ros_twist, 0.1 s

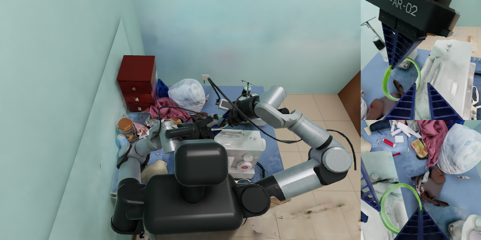R 386 -191 364, 40 44 -81, 90 -34 26, 3. L 325 -161 358, 34 -86 -39, -94 -30 -15, 19. Camera -159 40 1179, 55 -2 -83, -6 -100 -1

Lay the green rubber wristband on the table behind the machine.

right_twist: {linear: {x: -0.003, y: -0.154, z: 0.018}, angular: {x: 0.21, y: -0.03, z: -0.45}}
right_gripper: {position: 0.000}
left_twist: {linear: {x: 0.024, y: 0.141, z: -0.018}, angular: {x: -0.67, y: 0.14, z: 0.25}}
left_gripper: {position: 0.019}
